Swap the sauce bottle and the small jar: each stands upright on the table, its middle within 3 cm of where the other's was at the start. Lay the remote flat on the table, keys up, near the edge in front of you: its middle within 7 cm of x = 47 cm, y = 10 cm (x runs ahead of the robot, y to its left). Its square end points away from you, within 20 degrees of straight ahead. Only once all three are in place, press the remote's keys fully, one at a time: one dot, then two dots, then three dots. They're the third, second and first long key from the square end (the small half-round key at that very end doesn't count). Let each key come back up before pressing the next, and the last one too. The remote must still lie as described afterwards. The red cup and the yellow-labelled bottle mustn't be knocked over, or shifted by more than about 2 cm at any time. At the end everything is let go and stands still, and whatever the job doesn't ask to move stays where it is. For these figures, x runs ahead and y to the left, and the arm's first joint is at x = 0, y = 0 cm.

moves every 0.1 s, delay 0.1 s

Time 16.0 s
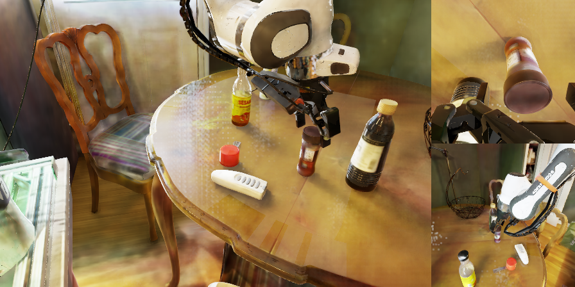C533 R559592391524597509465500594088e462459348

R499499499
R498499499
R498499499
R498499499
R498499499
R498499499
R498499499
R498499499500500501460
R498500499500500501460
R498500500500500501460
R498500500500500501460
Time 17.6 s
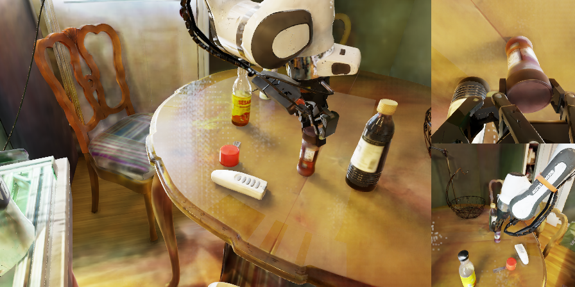C533 R559592391524597509465500594050e461458347

R498478498
R501474486
R504472474
R507479453
R509487438
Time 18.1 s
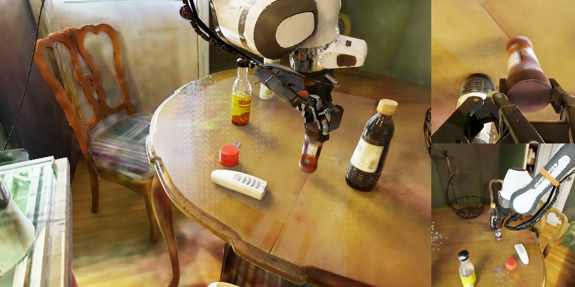C533 R561587385524597509467500594050e460456343

R510493431
R511495430
R510496440
R509496450
R507499468501498498490
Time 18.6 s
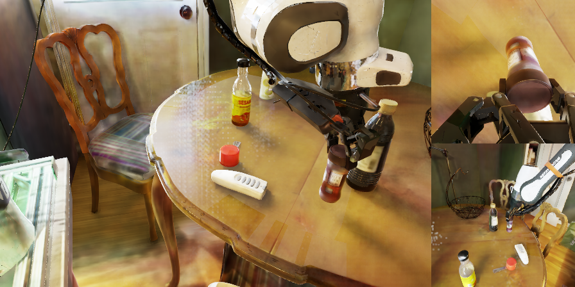C533 R565587358523597508467500594050e460454334

R505503482501498498490
R504508494501498498490
R505512501502498498490
R507513503502498497490
R509513502502498497490
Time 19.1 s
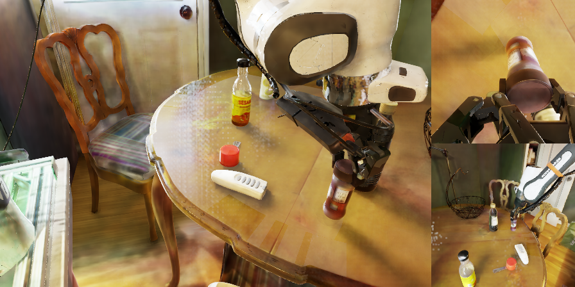C533 R564589354521597508466500594050e461455331

R509511501501498497490
R510508501501499497490
R510504501501499497490
R511502501501499497490
R511501501501499497490
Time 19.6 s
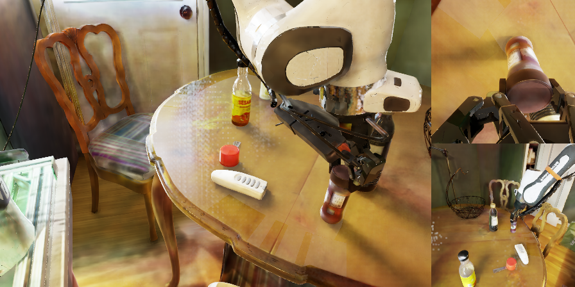C533 R563592354522597508466500594050e463456331

R511501501501499497490
R511501501501499497490
R509501501501499497490
R508501500
R505501500
R503501500
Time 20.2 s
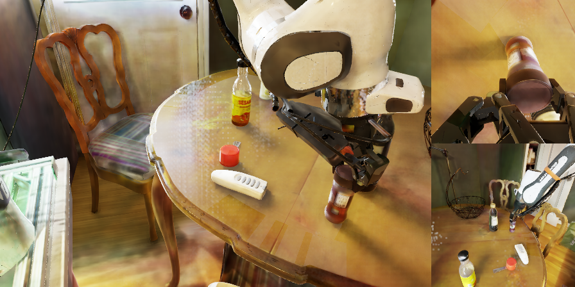C533 R566592354524597509465500594050e463457331

hold
hold
hold
hold
hold
R499500500500500501538
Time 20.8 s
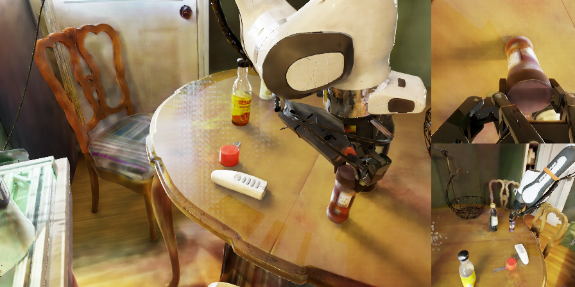C533 R566592354524597509465500594050e464457332

R499498500500500501538
R496486499500500500538
R493473498500500500530
R497450507500500500521
R500431516500500500511
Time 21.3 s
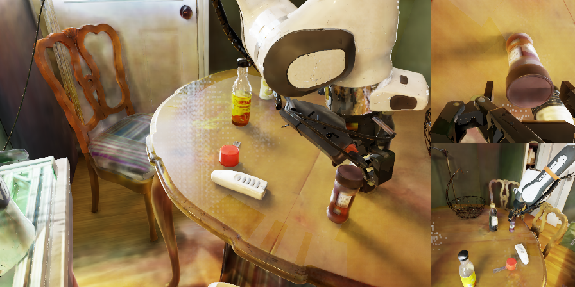C533 R568588354526596509465500594086e462455332

R509422531500500500500
R518421543501501499500
R523430547501502499500
R526440545500502499500
R525457536
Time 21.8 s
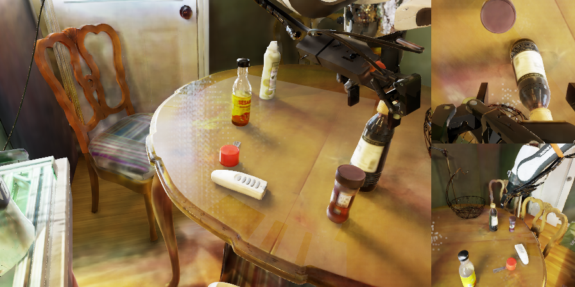C533 R576561370530594513463499593088e455451334

R524470530499503500500
R521492519498503501500
R518511511498503501500
R512516504498503502500
R507514499498503502500
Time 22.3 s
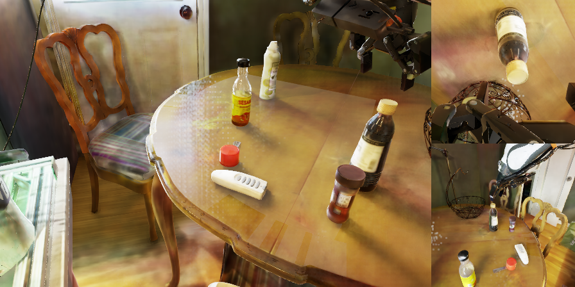C533 R583555379531594514463499593088e457452336

R504506498498503501500
R502500497498502500500
R501498497498502500500
R500498497498502500500
R499499497
